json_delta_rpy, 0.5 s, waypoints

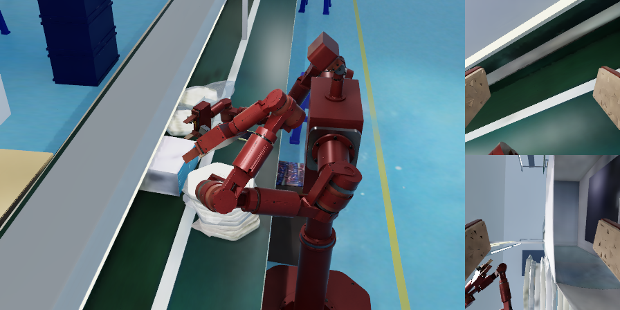R 580 -316 122, 45 89 -2, 2 -2 -100, 74. L 389 387 485, 75 1 -66, -30 -88 -36, 74. Camera 122 1552 1300, 11 -82 -56, -99 -14 0

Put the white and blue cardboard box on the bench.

{"right": {"position": {"x": 0.8, "y": 4.3, "z": -1.3}, "rotation": {"roll": 0.9, "pitch": 0.9, "yaw": 0.3}, "grip": 0.95}, "left": {"position": {"x": 0.0, "y": 0.0, "z": 0.2}, "rotation": {"roll": 0.0, "pitch": 0.0, "yaw": -0.1}}}
